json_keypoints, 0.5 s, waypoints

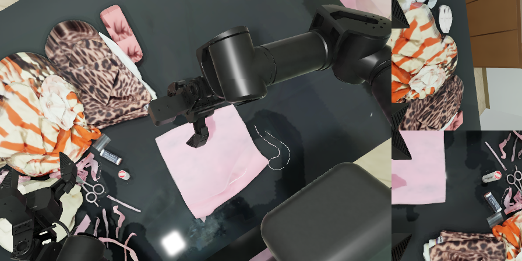R 387 24 96, 3 31 -95, 99 -17 -2, 108. L 487 347 179, 80 -21 -56, -25 -97 0, 108. Camera 185 114 1066, 17 -11 -98, -56 -83 0
{"right": {"points": [383.3, -12.8, 210.6, 324.4, 34.6, 97.6, 450.4, 13.4, 95.3]}, "left": {"points": [390.6, 372.6, 245.8, 471.0, 285.5, 179.3, 503.0, 409.3, 178.7]}}

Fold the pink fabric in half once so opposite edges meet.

{"right": {"points": [387.2, -68.3, 186.4, 324.7, -53.3, 66.6, 450.8, -74.6, 66.4]}}
